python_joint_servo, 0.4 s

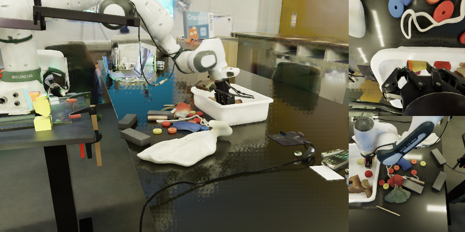R joints -6 76 7 -57 -23 145 10, 814 -30 37, 23 -11 -97, -3 99 -12, 59. Camera 195 -1127 463, 30 90 -33, 95 -31 0
arm.servo_j([-0.099, 1.320, 0.131, -0.991, -0.397, 2.528, 0.173])
arm.gripper.move(0.059)

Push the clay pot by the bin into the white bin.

arm.servo_j([-0.080, 1.347, 0.115, -0.942, -0.396, 2.498, 0.189])
arm.gripper.move(0.019)
